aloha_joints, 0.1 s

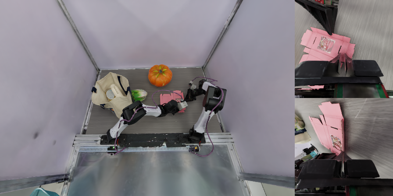R joints -17 116 75 -52 -38 -15, 329 -304 24, 14 60 -79, -1 -79 -61, 1. L joints -66 130 82 18 -1 9, 247 -232 22, 36 -78 -51, -93 -33 -14, 12. Camera -170 16 951, 50 2 -87, -1 -100 -3
[-1.145, 2.272, 1.436, 0.306, -0.011, 0.165, 0.14, -0.294, 2.019, 1.302, -0.906, -0.660, -0.256, 0.02]

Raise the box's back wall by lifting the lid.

[-1.183, 2.072, 1.319, 0.308, 0.045, 0.384, 0.23, -0.197, 2.002, 1.357, -0.950, -0.473, -0.320, 0.00]
